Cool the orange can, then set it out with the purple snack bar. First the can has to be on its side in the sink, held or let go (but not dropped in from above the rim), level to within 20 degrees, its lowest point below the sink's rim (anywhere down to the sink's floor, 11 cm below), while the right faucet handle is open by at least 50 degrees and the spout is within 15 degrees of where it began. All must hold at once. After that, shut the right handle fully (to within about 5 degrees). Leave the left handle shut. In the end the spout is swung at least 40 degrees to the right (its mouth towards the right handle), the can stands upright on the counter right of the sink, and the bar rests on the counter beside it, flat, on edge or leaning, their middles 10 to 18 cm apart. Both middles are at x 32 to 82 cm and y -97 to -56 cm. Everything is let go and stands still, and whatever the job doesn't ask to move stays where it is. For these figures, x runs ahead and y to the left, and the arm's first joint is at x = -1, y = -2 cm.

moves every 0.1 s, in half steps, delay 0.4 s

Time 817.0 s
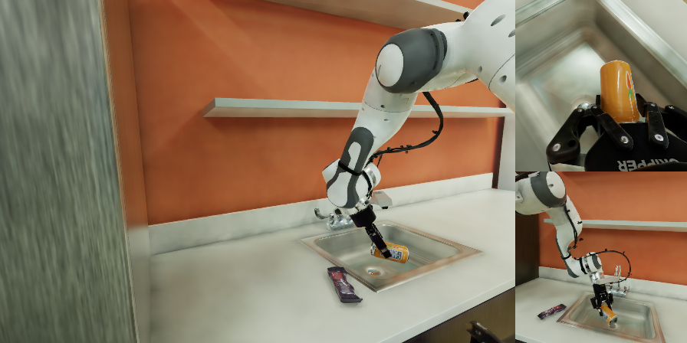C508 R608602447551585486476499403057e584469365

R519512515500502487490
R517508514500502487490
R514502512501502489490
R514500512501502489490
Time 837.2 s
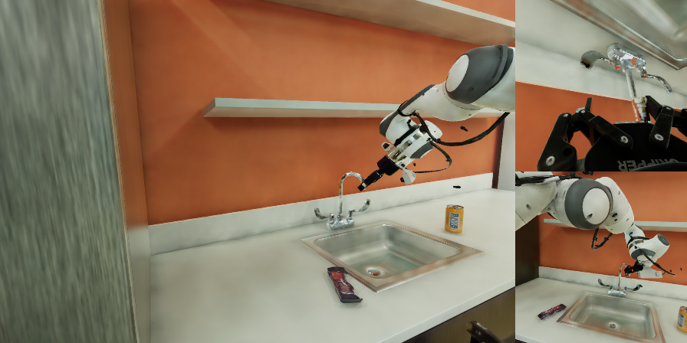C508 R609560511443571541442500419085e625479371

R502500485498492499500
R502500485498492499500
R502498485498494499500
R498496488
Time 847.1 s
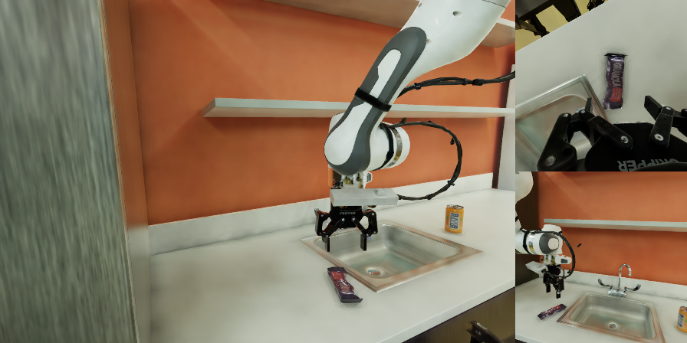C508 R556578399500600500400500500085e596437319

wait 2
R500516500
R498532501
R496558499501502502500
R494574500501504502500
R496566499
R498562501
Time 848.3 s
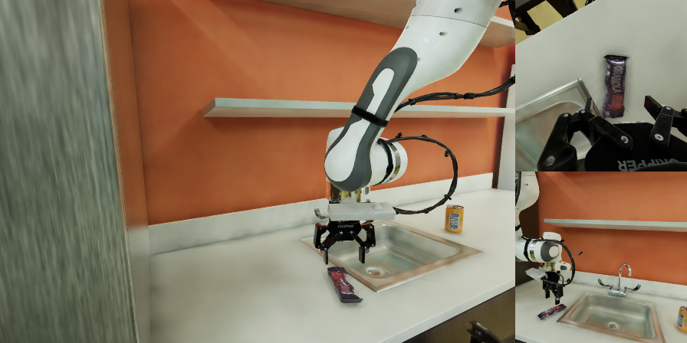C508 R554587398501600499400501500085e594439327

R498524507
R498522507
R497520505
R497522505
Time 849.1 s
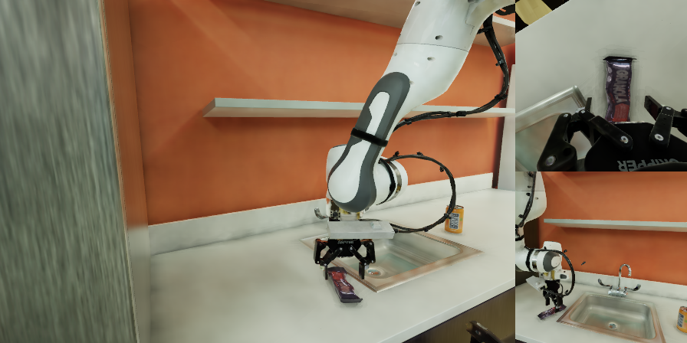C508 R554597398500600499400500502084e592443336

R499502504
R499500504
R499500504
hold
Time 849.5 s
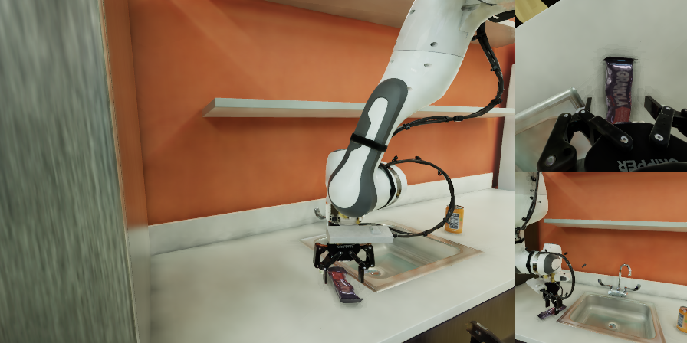C508 R554600398500600499400500502084e591444338

hold
hold
hold
hold
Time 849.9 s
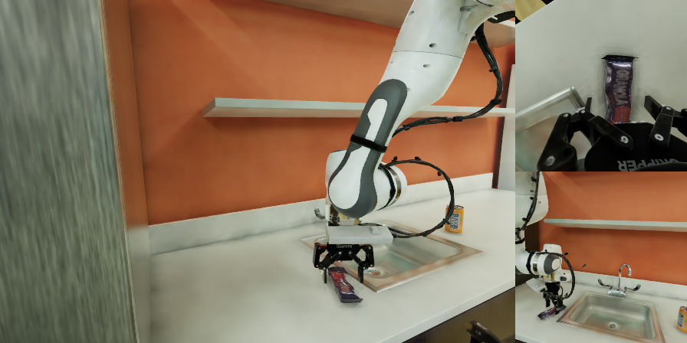C508 R554600399500600500400500503084e591444339

R501500498
R501500496
hold
hold
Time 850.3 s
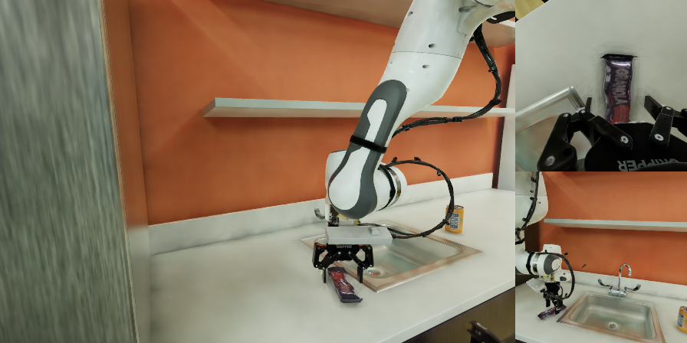C508 R554600399500600500400500503084e591444339

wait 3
R500498500500500500460
R500498500500500500460
R500498500500500500460
R500498500500500500460
R500498500500500500460
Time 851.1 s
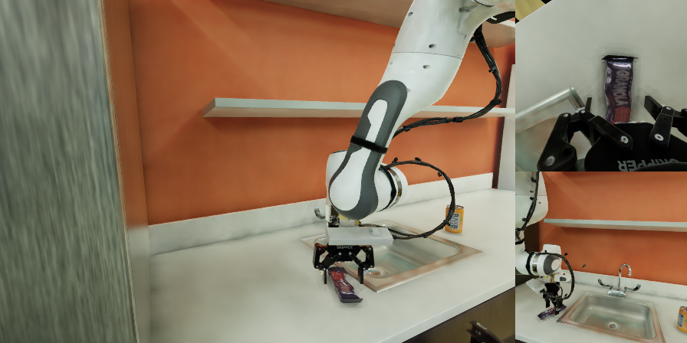C508 R554600399500600500400500503083e591444339

R500498500500500500460
R500498500500500500460
R500498500500500500460
R500498500500500500460
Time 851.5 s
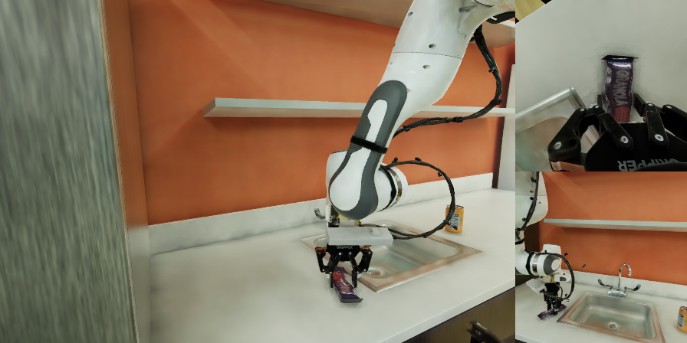C508 R554600399500600500400500503048e591444339

R500498500500500500460
hold
hold
hold
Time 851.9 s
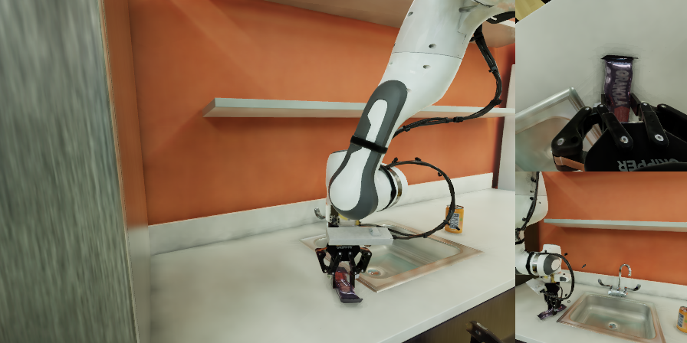C508 R554600399500600500400500503041e591444338

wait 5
R504472501
R509444501500502500490
R531408507500508500490
R554380511498512499490
R578394516498514499490
R591418518498514501490
R595448517498516501490
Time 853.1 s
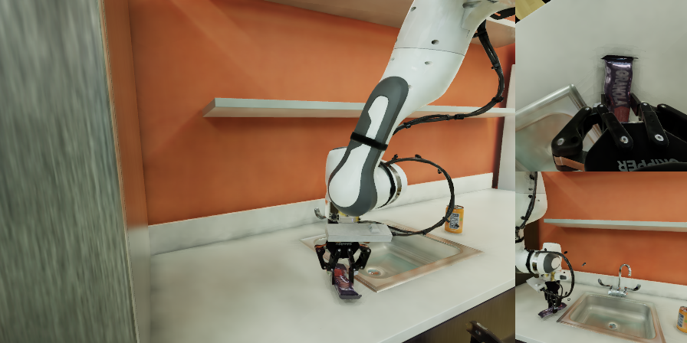C508 R554597400500600501400500504041e592443336

R571476507496510501490
R570492510494510502490
R571498514495512504490
R584500520495516504490
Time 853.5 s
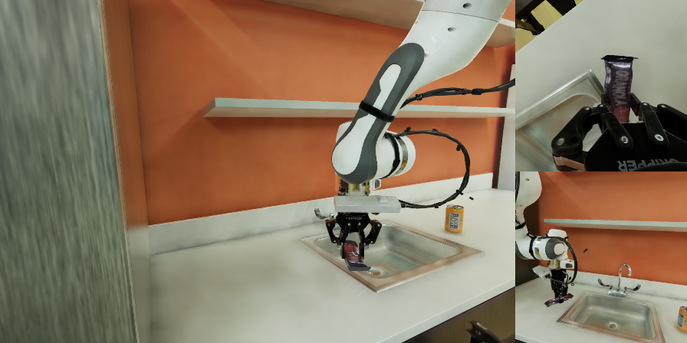C508 R563582404501600502401501513041e596438324

R566500517495512504490
R569498521495512504490
R570496525495512504490
R580494530497514503490
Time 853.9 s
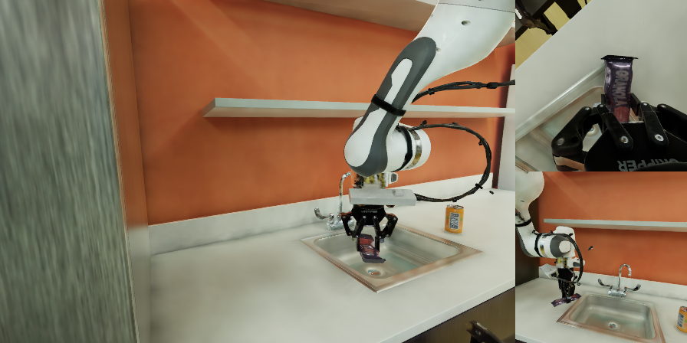C508 R574579407501600502402501521041e599437321

R565496526497510503490
R568496530495512504490
R570498531495512504490
R583498537495514504490
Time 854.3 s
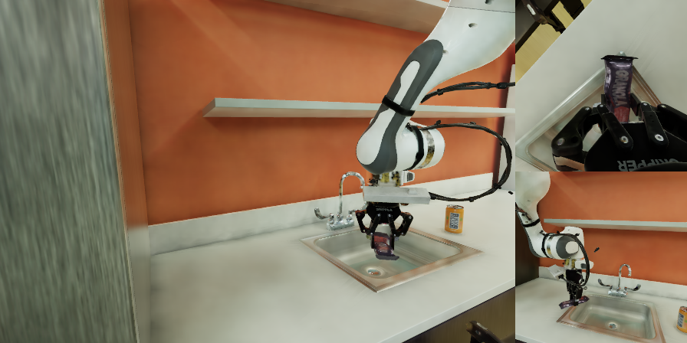C508 R585579410501600502404500529041e601437322

R564502533495510504490
R567506534495512504490
R569510535495514504490
R581512540493516504490
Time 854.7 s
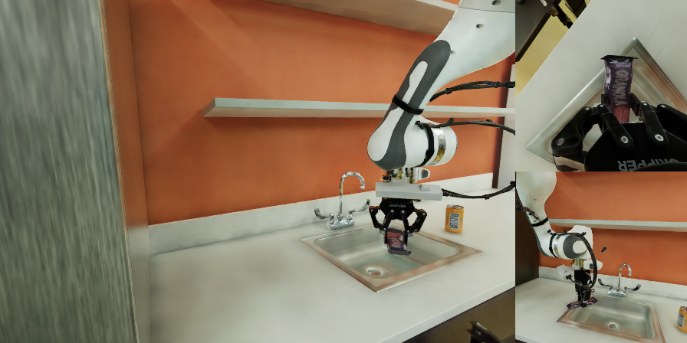C508 R596578413501600503407500536041e603437322

R565512535493510504490
R570514537493512504490
R572514538495512504490
R584514543495516504490
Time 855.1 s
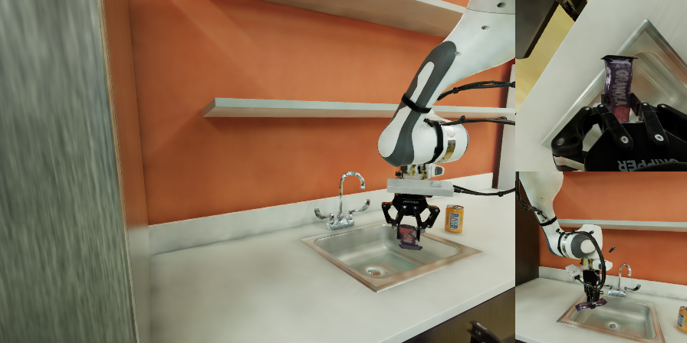C508 R607577416501600503410500544041e605437323

R567514536495510504490
R572516537495512504490
R574516538495512504490
R584516543495514504490
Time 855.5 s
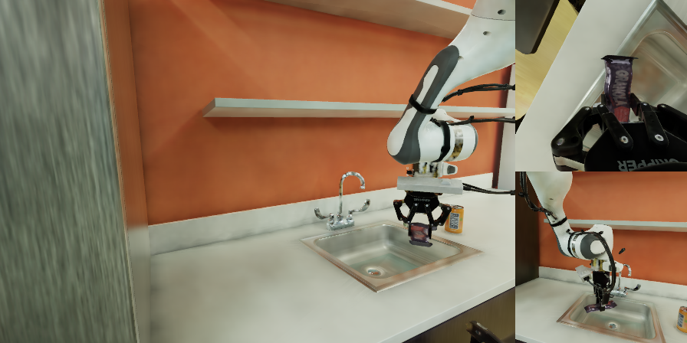C508 R617577420502600503414500551041e607438327

R567516536495510504490
R572518538495512504490
R577520539495512506490
R588520542495516506490
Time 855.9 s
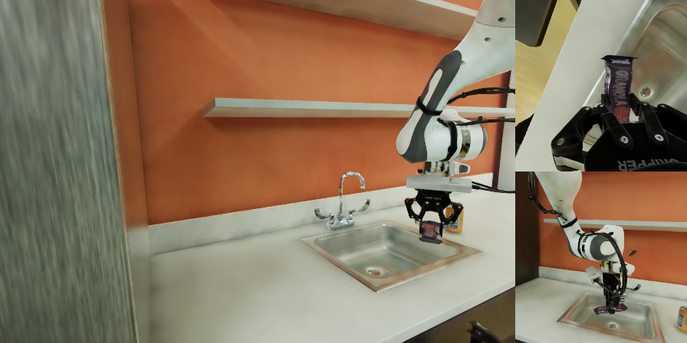C508 R628577424502600503418500558041e609440330

R571518535495510504490
R574520538495512504490
R577522539495512504490
R587522545495516506490
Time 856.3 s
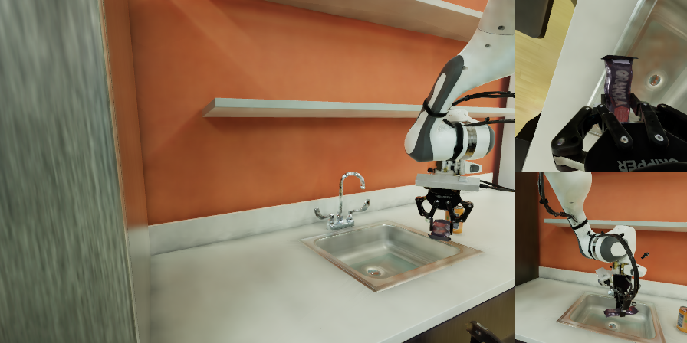C508 R639577428502600503423500564041e611442335

R572522537495512506490
R576524537495512506490
R579524539495512506490
R589526544497514503490
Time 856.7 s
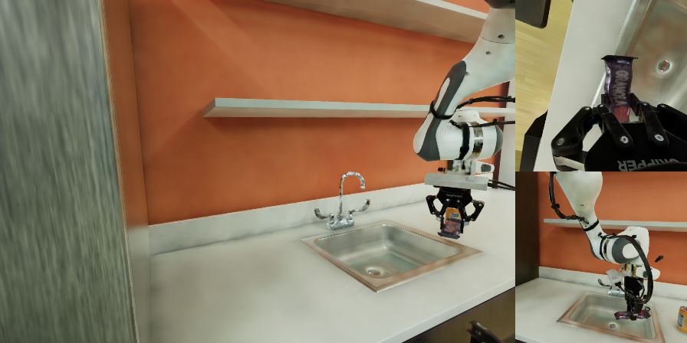C508 R649578431502600502429500570041e614444339

R572524537497510503490
R574526538497510503490
R579526539495512506490
R591526543497516505490
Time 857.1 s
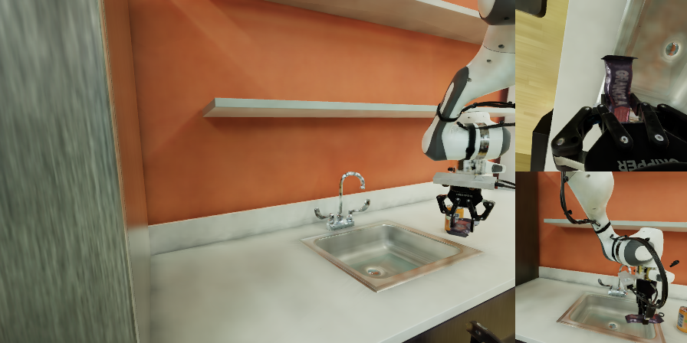C508 R660578435502600502435500576041e617447344

R574524538497512505490
R577526539497512505490
R579528541497514505490
R589528546497516505490
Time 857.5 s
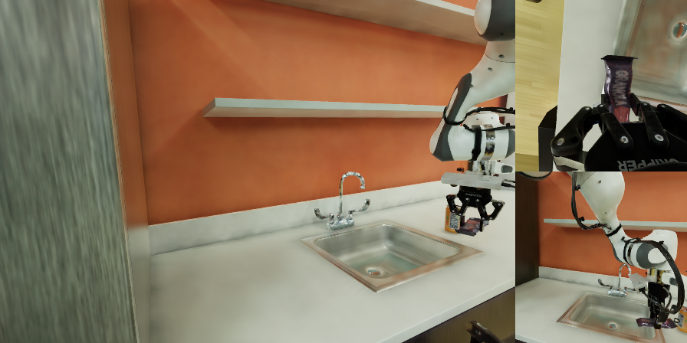C508 R671580438502600502441500581041e621451349

R572526538497514503490
R577532539497514503490
R580536542497516503490
R589538546497520505490
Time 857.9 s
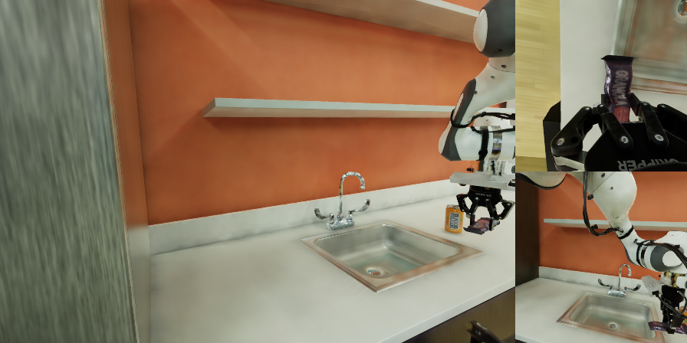C508 R682581442502600502447499585041e625456353

R572534538497516505490
R568548538497514505490
R559556536499512502490
R550556535499510502490
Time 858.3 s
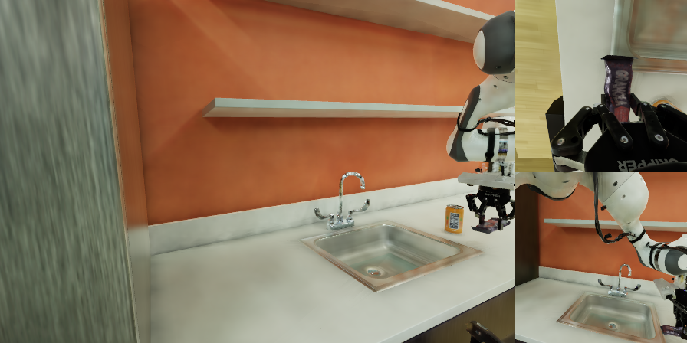C508 R692582445502600501454500589041e629462358

R542560529499508502490
R533558525497506503490
R528554523499504504490
R523548520
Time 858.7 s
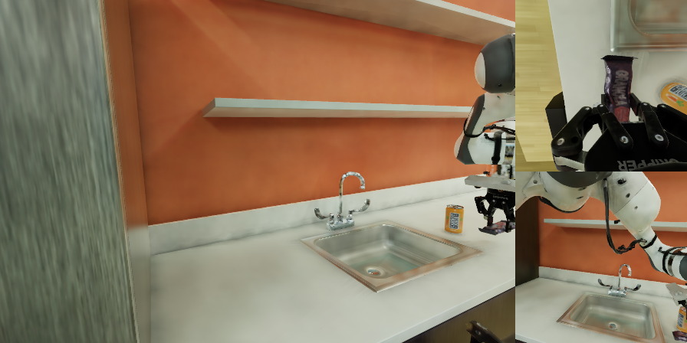C508 R702586448502600501460500592041e634469362

R518538518499504504490
R515534516
R511532515
R509534514
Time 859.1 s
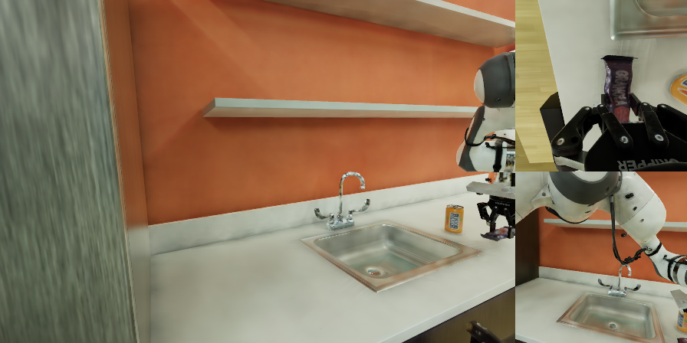C508 R706592450502600500463500593041e637476365

R509536514
R510536512
R508530512
R508524512
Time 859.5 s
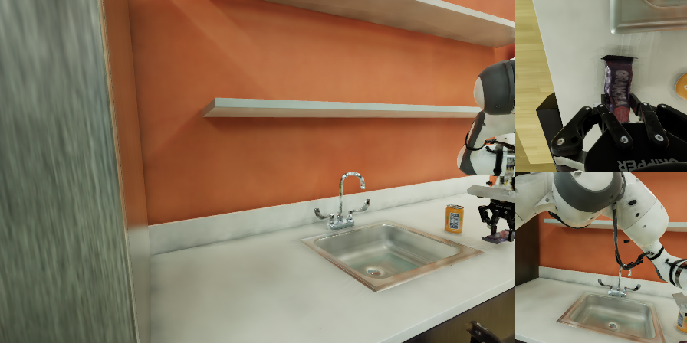C508 R707595451502600500463500593041e638479366

R506520513
R505518511
R504518511
R503518510
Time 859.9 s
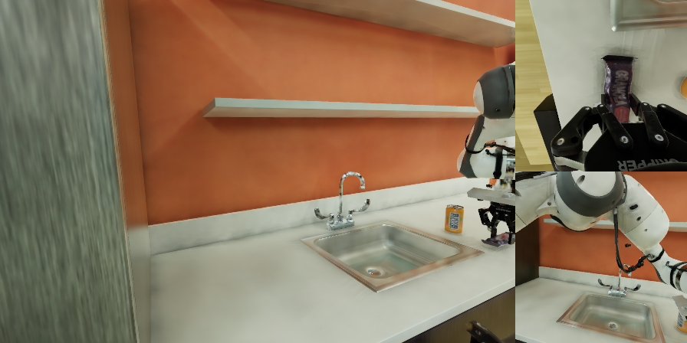C508 R708597451502600500464501593041e638480367

R505516509
R504512507
R504506505
hold
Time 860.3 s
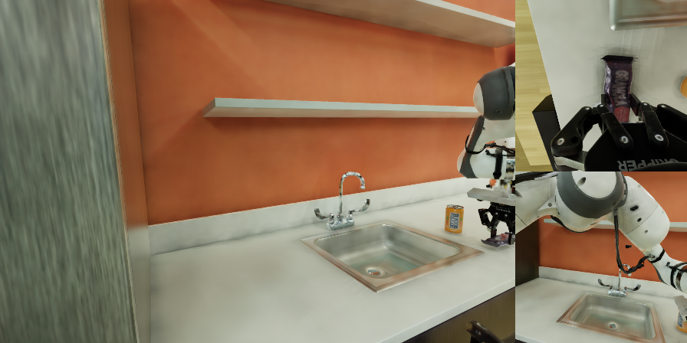C508 R708598452501600500464500593041e639481367

hold
hold
R499498496
R499498496
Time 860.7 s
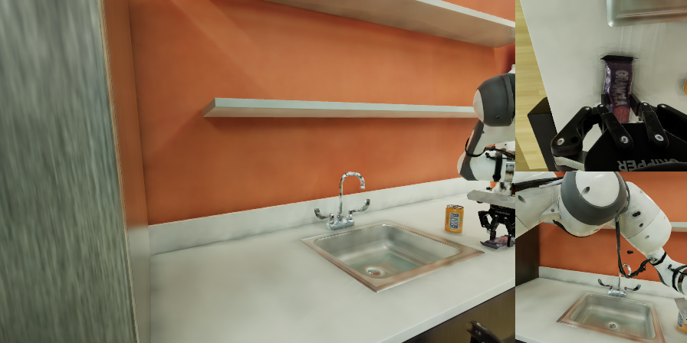C508 R708600453500600500465500594041e640484368

R499498496
R499498496
R499498496
R499498496
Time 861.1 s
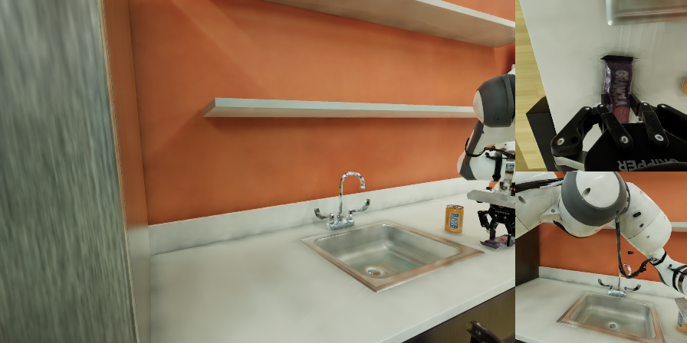C508 R709600453500600500464500593041e640484368

R499498496
R499498496
R499498496
R499498496
R497498497
R497498497
R497498497
R497498497500500500540
R498498499500500500540
R498496499500500500540
R498498501500500500535
R498498501500500500526
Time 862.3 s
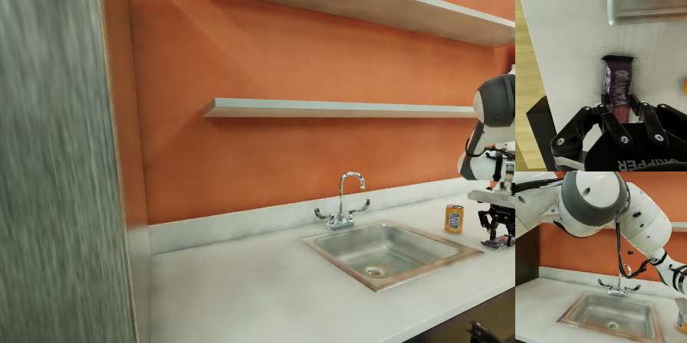C508 R709600453500600500464500593041e640484368

R498500501500500500517
R498502501500500500508
hold
hold
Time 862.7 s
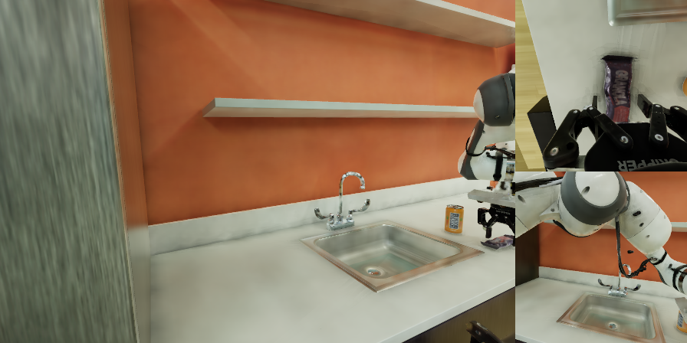C508 R709599453500600500464500593071e640484368

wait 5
R502472499
R502444499
R502400499
R499364496
R498344492
R497336490
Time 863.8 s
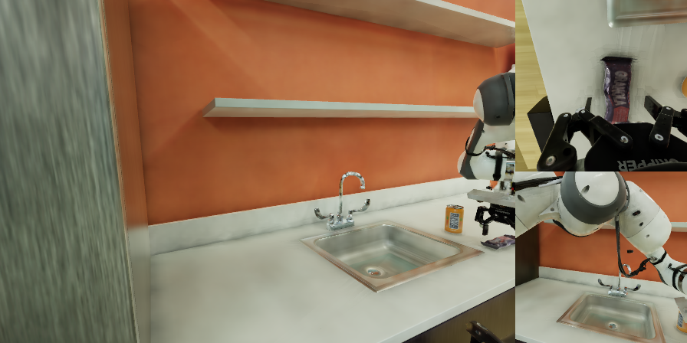C508 R708598453500600500464499593084e639483368

R498358488
R502382487495500497500
R505430490494500495500
R508468491493502496500
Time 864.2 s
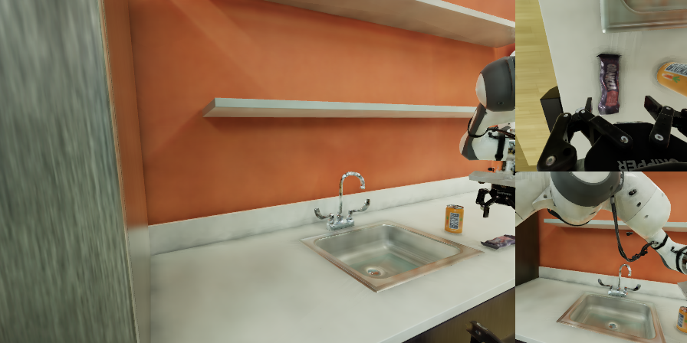C508 R708580454499600502464498593084e637475364

R511494495492502494500
R511506496492502494500
R514506498494502494500
R514506498494502494500
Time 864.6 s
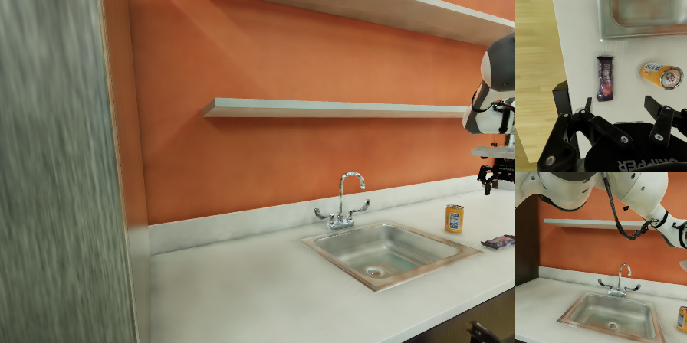C508 R707562453498600503464496593084e635468360

R512506498494502495500
R509504501
R507502504
R506500506
